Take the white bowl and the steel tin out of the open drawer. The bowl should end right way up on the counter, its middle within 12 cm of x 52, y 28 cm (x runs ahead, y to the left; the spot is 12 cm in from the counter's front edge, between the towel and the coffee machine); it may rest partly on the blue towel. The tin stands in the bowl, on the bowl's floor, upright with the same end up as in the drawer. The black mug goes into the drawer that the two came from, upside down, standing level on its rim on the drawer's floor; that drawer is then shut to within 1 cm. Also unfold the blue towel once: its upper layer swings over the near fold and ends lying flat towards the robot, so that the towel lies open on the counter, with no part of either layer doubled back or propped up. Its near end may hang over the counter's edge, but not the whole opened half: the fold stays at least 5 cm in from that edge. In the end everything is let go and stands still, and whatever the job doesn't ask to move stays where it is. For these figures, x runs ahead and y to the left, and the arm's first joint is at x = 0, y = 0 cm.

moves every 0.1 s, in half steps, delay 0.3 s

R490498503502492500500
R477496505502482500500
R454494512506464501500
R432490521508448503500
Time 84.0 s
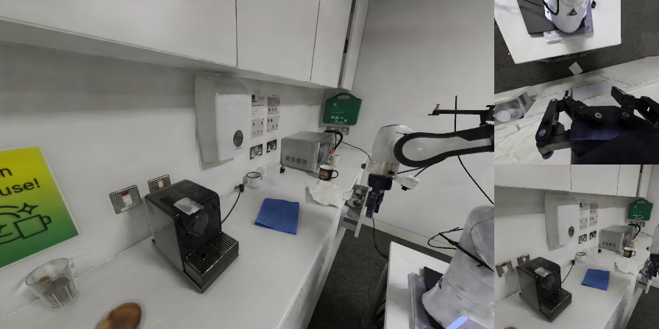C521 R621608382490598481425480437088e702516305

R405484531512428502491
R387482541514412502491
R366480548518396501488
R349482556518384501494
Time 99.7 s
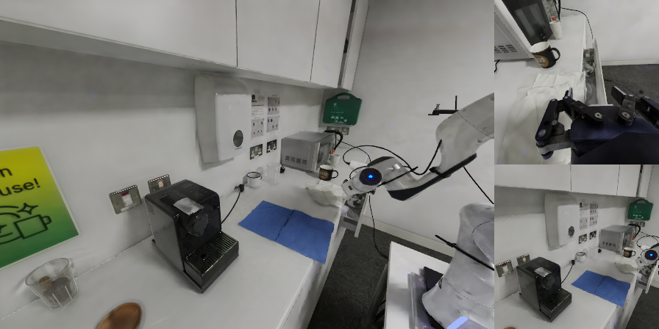C521 R657619458540558571583509445088e680505340

R628600595466486497500
R603612583473488492500
R583626574479490489500
R558638561485494492500
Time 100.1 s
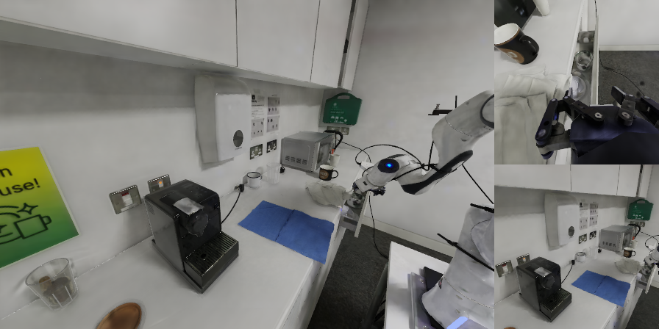C521 R676630467528575560586509449088e672506351

R539644552490498497500
R540618530494500499500
R551590513
R559556494
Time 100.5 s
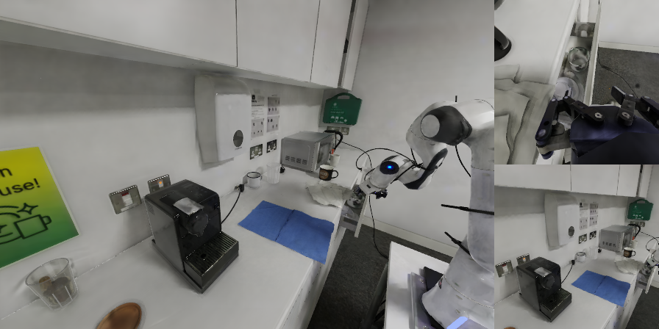C521 R688643474528579555588501453088e661514371

R565532483
R571518470502506500500
R576512460502510500500
R582506449504516501500
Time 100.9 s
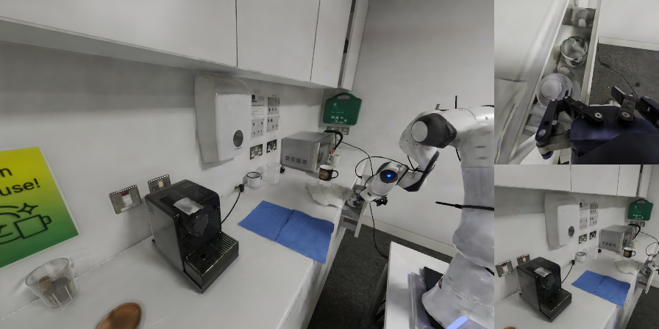C521 R693655474528580552589499454088e666519380

R600506433502520498500
R614506423503524496500
R623506416503526494500
R623504418505526495500
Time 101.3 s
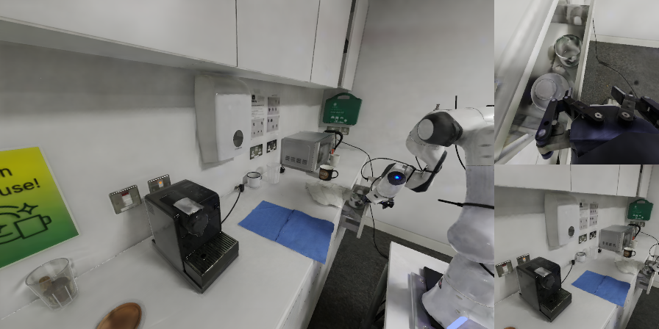C521 R699656470527581552588500452088e670519380

R618504424505524495500
R599504439505520495500
R581506453505516495500
R554506473505512495500
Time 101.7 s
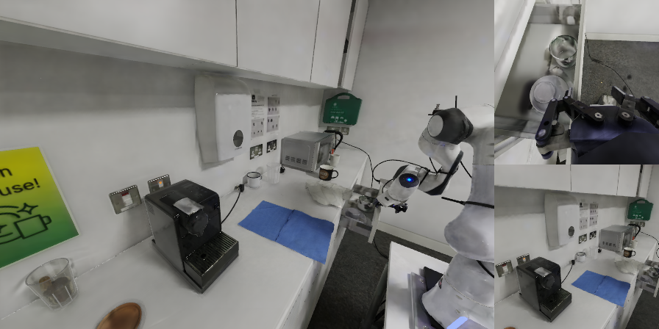C521 R712657459532582548583500444088e675516376

R532506486505508497500
R519506495504504499500
R512504498
R512504498
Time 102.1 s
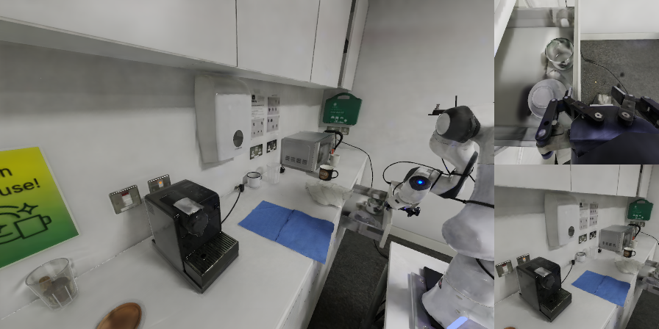C521 R722656452536581546579499438088e679515373

R512504498
R512504498
R513504496
R513504496
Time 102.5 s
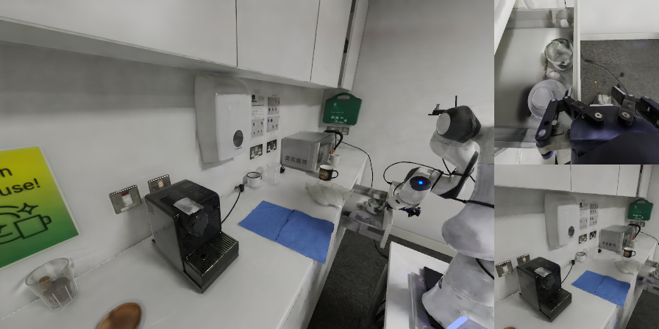C521 R722657452537581546578500438088e679515373

R511504495
R511504495
R511504495
R511504495
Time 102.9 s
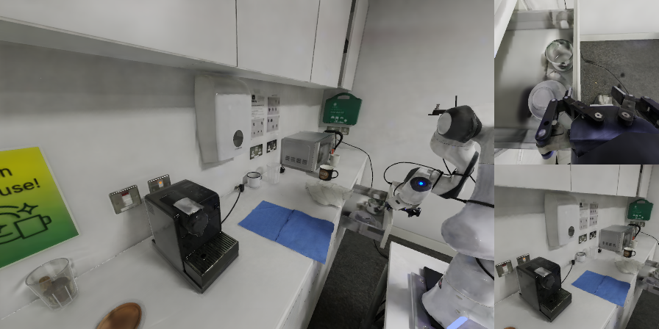C521 R722657452537580547578501438088e679515373

R506484501
R499466506
R475442521503500496500
R446420537505498495500
R397430554507494493500
R361448567511490491500
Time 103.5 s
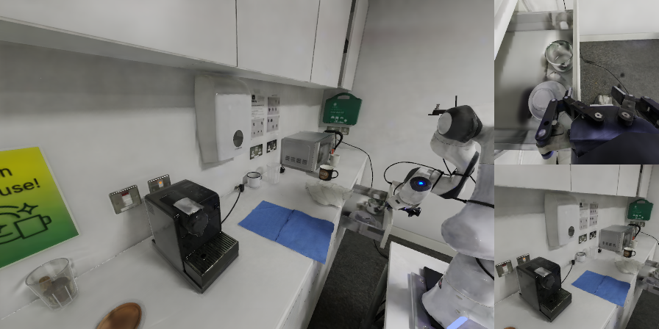C521 R722656453537580547578501437088e679515373

R349478572514488490500
R353502572514488488500
R384544563510490489500
R414580555509494491500
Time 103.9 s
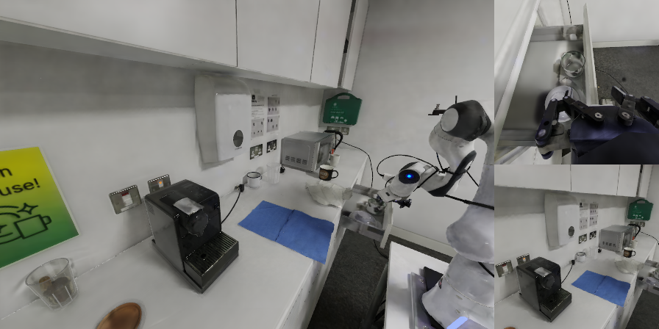C521 R711646461540576552578501437088e673511367

R448608541505496495500
R470622538503496496500
R481608536
R485590534
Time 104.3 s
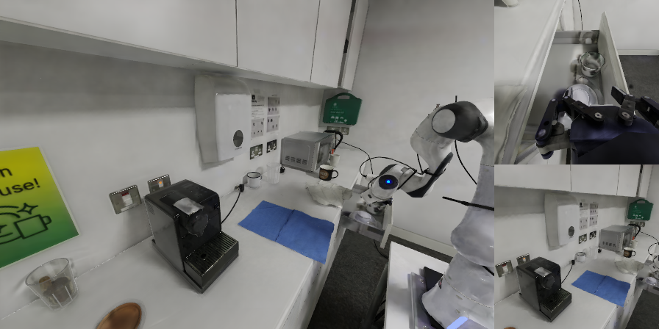C521 R695649469542569559581501441088e667513370

R486562530
R486538528
R486522524
R487516520
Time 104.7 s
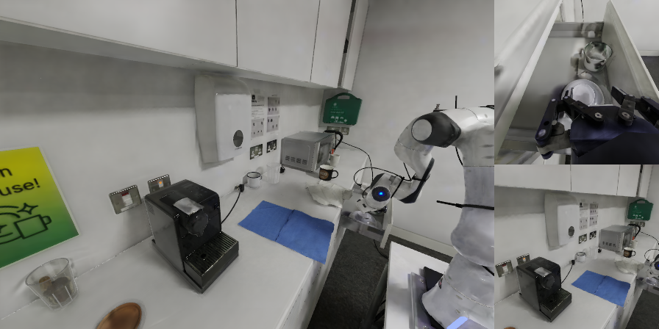C521 R693662470543567560581499442088e664520381

R486514516
R486516514
R486516512
R491516509
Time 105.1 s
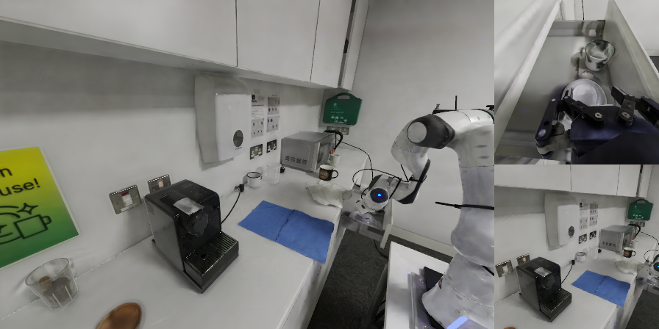C521 R694664472543567560581500442088e663521383

R494512503
R496506501
hold
R500496498
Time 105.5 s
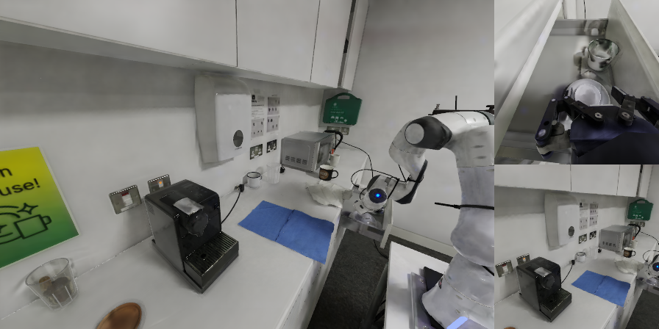C521 R692666474543567560582500442088e663523385

R500496498
R503496496
R503496496
R503496496
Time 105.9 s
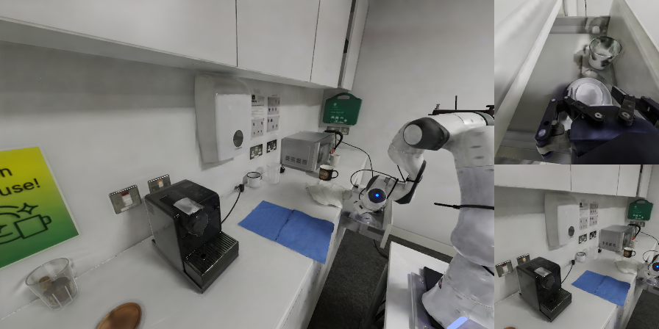C521 R691667474542568560582500443088e663524386

R503496496
R503496496
R503496496
R503496496
R501496496
R500496498
R500496498
R498496498
R498496498
R501508506
R504520515
R506534517
R506548517
R504558517
R499562518
R497558520
R497552522
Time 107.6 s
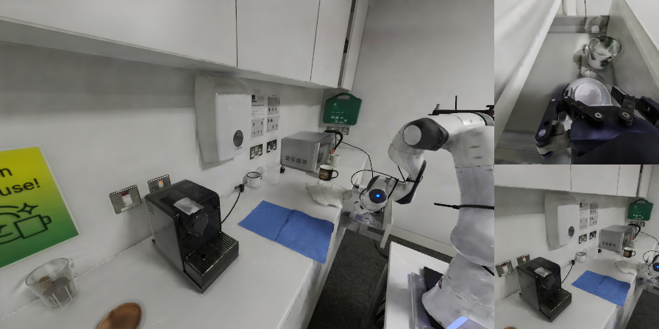C521 R693668474542569560582500443088e663524386

R497540522
R499530520
R499522520
R499520520
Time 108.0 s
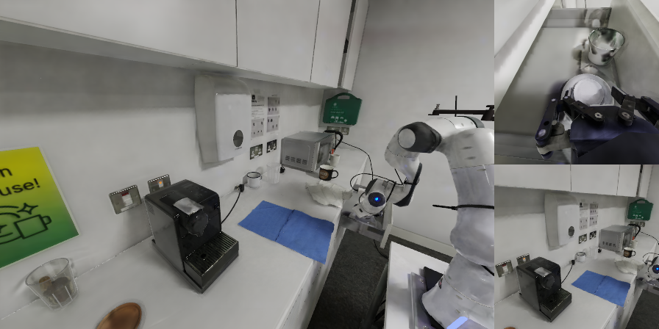C521 R693673474542569559582500442088e663528390

R499518518505500497460
R498520518505500497460
R498520514502500498460
R499518508500500498460
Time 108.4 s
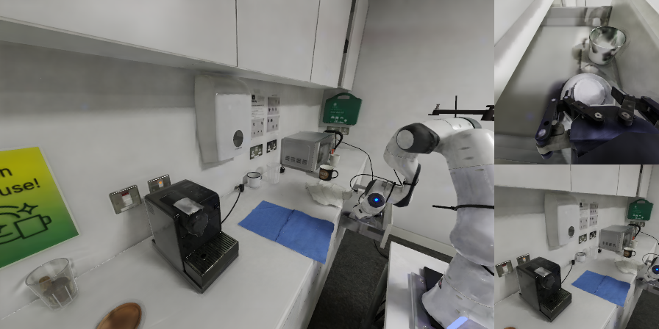C521 R693674474542569559582500442086e662529391

R500516502500500500460
R500516500498500500460
R500516498498500500460
R500516498
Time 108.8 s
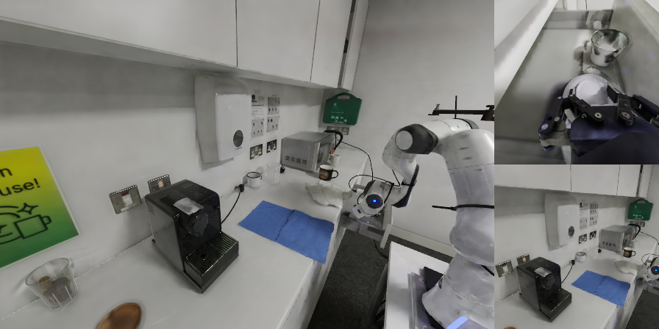C521 R692675476542567561582500443072e662529392

R500516498
R500516498
R499516496
R499516496
R499516496
R499516496
R499516496
R499516494
R499516494
R499516494
R499516494
R497498494
R495482491
R493458489
R492434487
R490396484
R490360482
R489320474504502503490
R485296464507502505490
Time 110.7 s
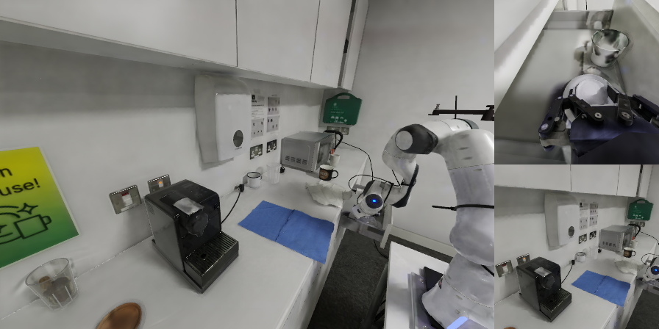C521 R692674477542567560582500443072e663528391

R463286444518504513490
R445282428529508520490
R424282409540512530490
R409282396549516537490
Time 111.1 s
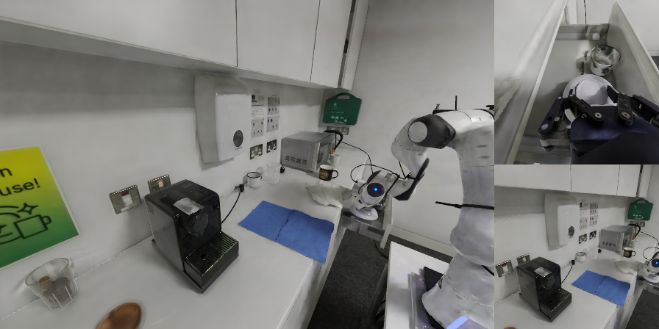C521 R691657478542567561581502442072e664520380

R394290388554518544490
R381300386560518549490
R350322390559516555460
R338354385552514558460
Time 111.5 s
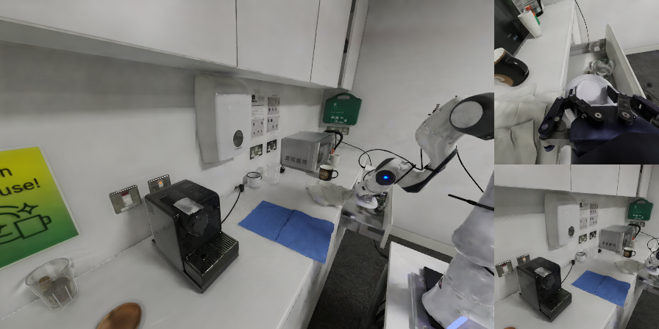C521 R682631471537562569576523439071e668507355

R328402385544512563460
R500500500500500500460
R500500500500500500460
R534514515495502495470
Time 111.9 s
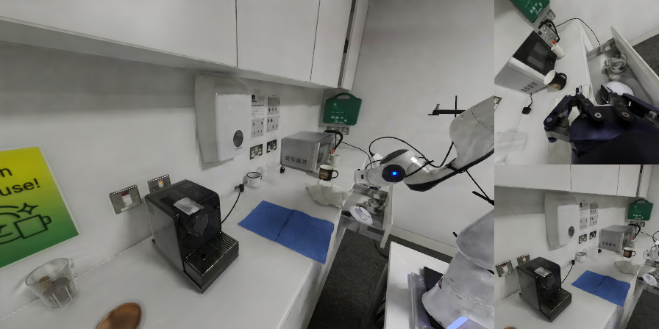C521 R663608463529550581564553444047e673504329

R511506508496502499480
R498498500498498500491
R497496495e497500490
R495494491e500502486
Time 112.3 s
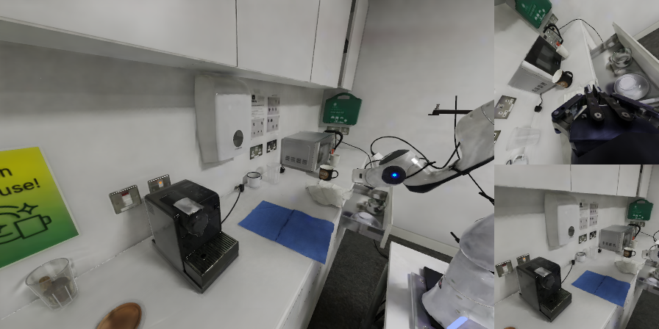C521 R656605460527547584558561447010e675504325

R495494491
R495496491
R497496492
R499494492
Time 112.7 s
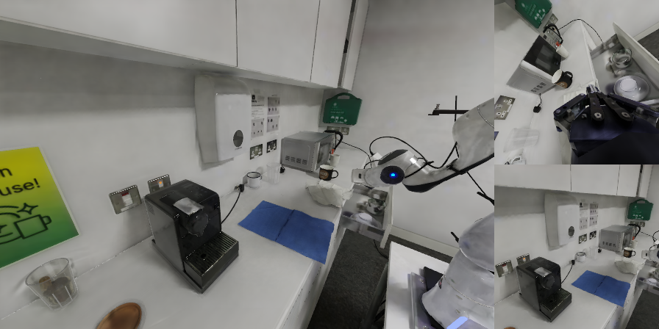C521 R657605461527547584559561447000e674504326

R501494494
R501494494
R501496494
R501500494
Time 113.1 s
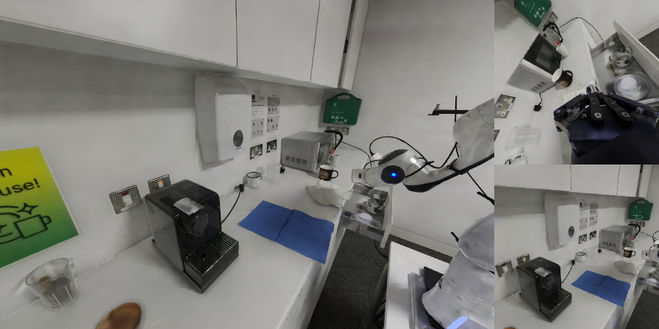C521 R656605461526548584559561447000e674504326

R503502494
R503504494
R503504496
R501502496
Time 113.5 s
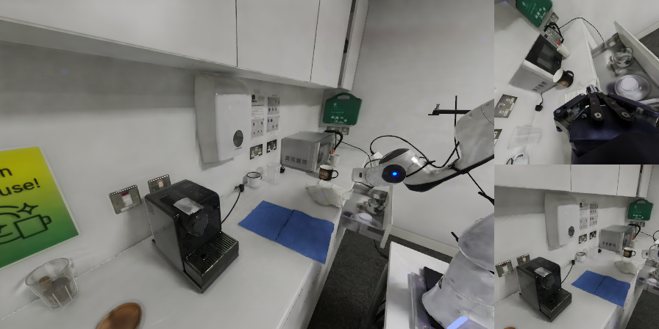C521 R656604461526548584559561447000e675504325

hold
hold
hold
hold
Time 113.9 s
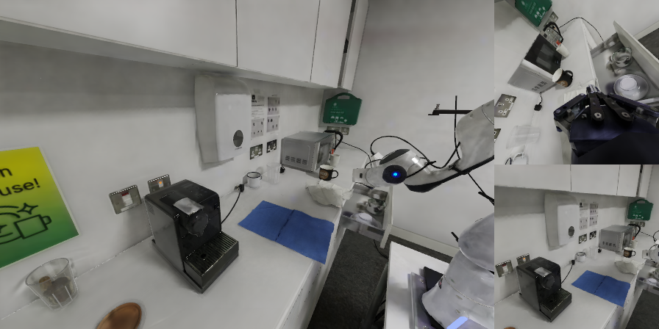C521 R656605460526548584559561447000e675504324

hold
R514508504495500495514
R525516506489498490509
R549534511478494483522
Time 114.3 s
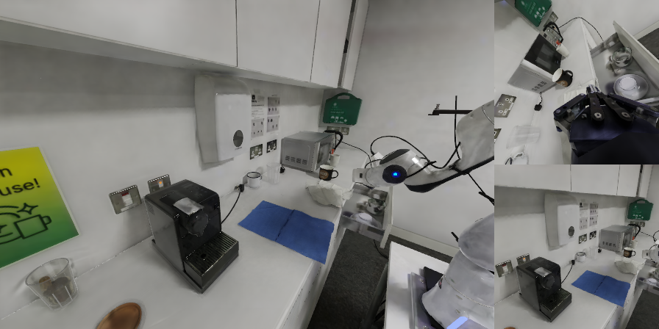C521 R656605460526548584559561447000e675504324

R565550515467490477513
R578562521459488472531
R583566530458488470521
R582572536458486470537
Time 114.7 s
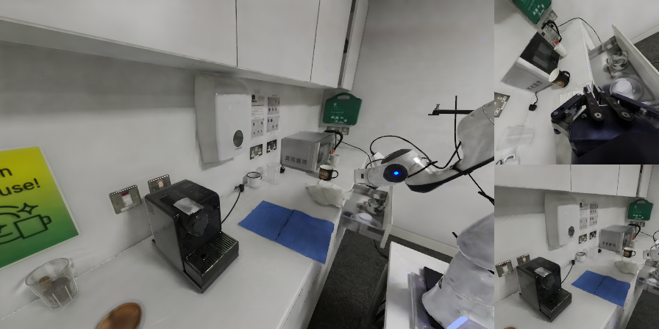C521 R660606459528551582563554445018e675504324

R579578539456486472530
R573594542459486474533
R569606544461488474523
R558624545469488479521
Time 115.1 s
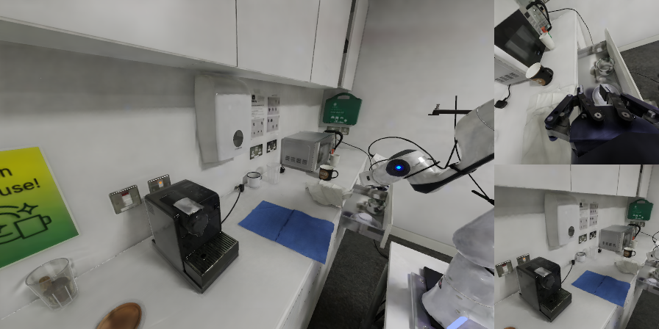C521 R673614460533561572573532440047e673504330

R550636545472490482512
R542642546478490487511
R538646546481492489505
R531644541487496494500
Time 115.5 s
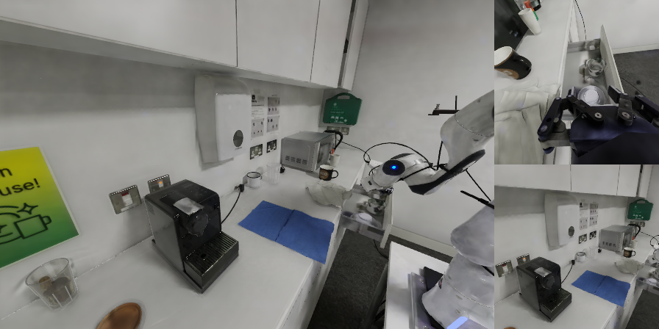C521 R683626462538568562579511440080e671505344

R525642536492496497500
R520636531
R516630529
R512608528
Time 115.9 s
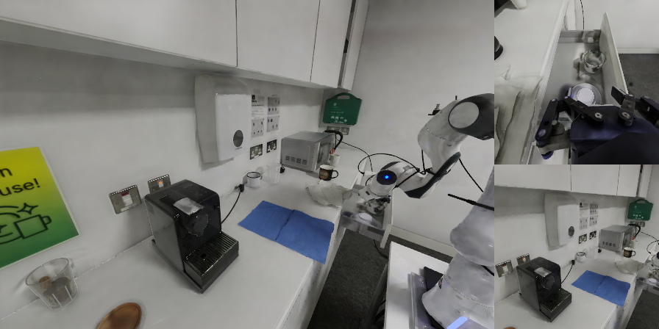C521 R688644465541571557581501442088e668509362

R508588527
R504558527
R503536525
R503522523
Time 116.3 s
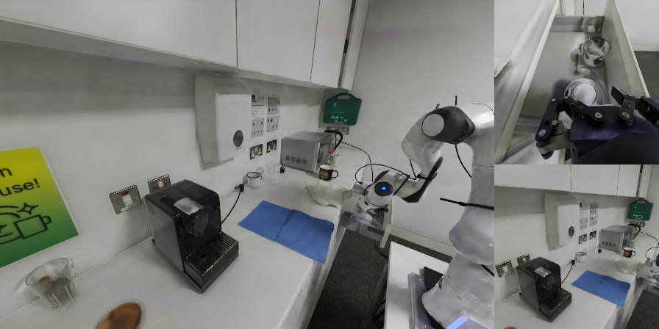C521 R691659466540572556582499442088e666516376

R503516519
R504514517
R502516512
R501514508
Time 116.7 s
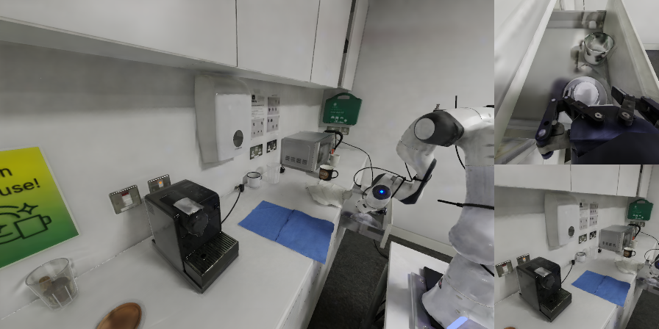C521 R691663467540573556582499442088e666519380

R499510504
R500504502
hold
R500496500
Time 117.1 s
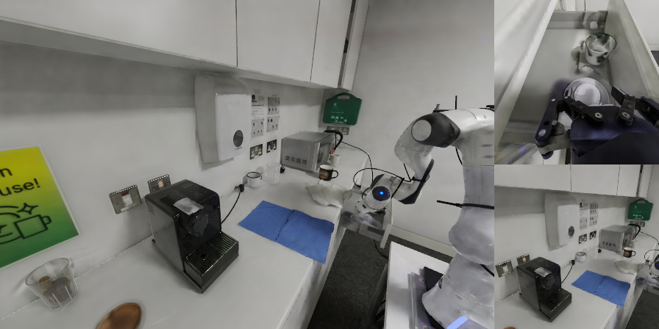C521 R691665469540572557582500443088e666520382

R500494498
R500496498
R500496498
R500496498
R500496498
R500496498
R500496498
R500496498
R500496498
R500496498
R500496498
R500496498
R501496496
R501498496
R501500496
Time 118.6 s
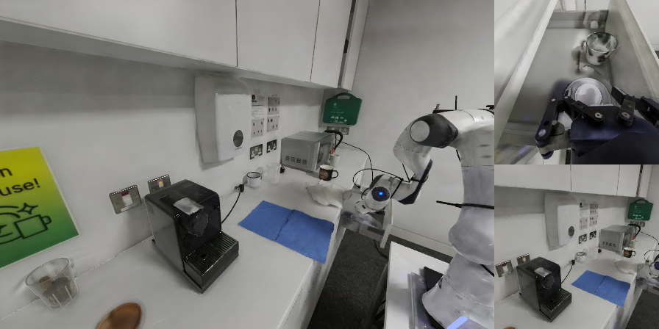C521 R691666469540572557582500443088e665521383

R501500494
R501500494
R501500496
hold
hold
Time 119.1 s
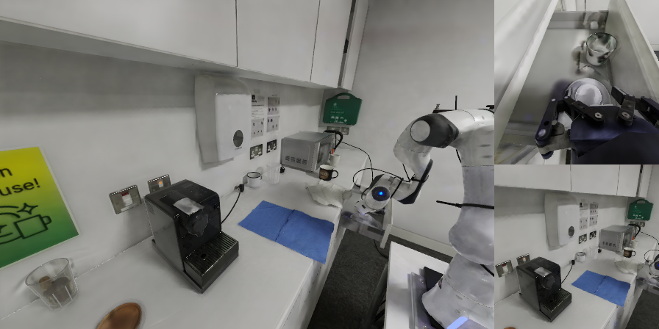C521 R691665469540572557582500443088e665521382

hold
R501514506498502500500
R502528512
R502542514
R502558514
R502564516
R499568518
R497562520
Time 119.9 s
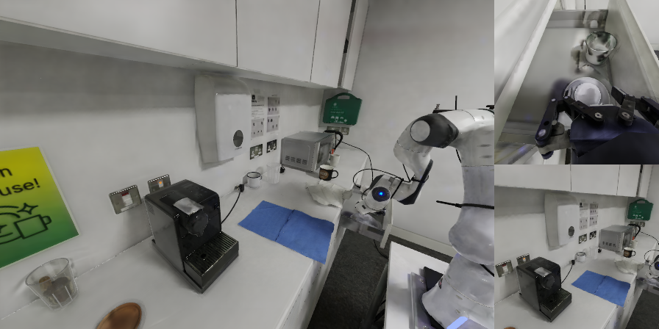C521 R691666468540572557582500443088e665521383

R495556522
R495542522
R495532522
R495526520
